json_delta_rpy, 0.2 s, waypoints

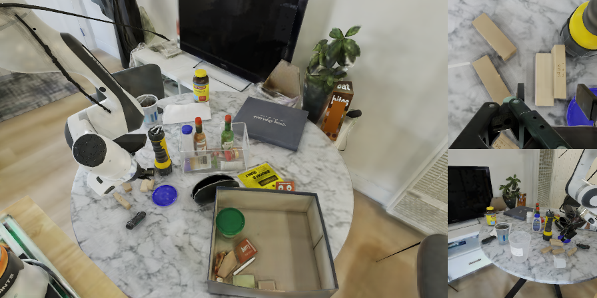R 405 62 66, 40 27 -88, 59 -80 2, 60. Camera 130 -470 743, 58 40 -71, 58 -81 2

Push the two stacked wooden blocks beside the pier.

{"arm": {"position": {"x": 10.0, "y": -3.1, "z": -8.4}, "rotation": {"roll": 1.0, "pitch": 0.2, "yaw": -1.4}}}
